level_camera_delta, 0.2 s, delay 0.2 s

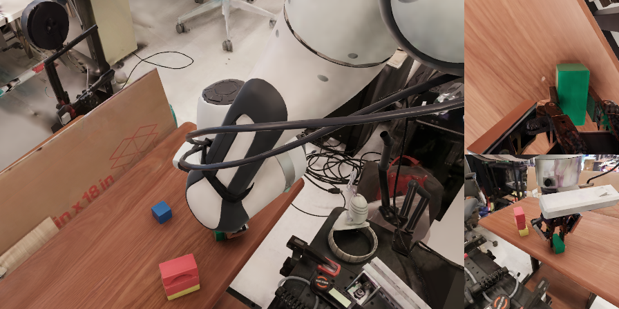R -10 720 474, 0 100 0, 34 0 -94, 29. Camera 741, 0 73 68, 100 0 0

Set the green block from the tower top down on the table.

R500501499500500499522
